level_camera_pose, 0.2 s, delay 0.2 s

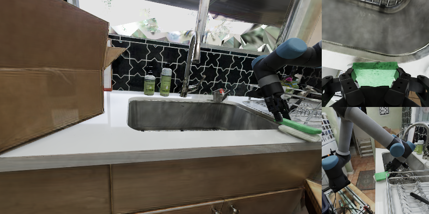R 532 179 502, 17 78 -61, 91 12 41, 66. Camera 215, 3 33 94, 100 -10 0
R633545376517578439591512541066

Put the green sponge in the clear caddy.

R630527388515584448589512545026
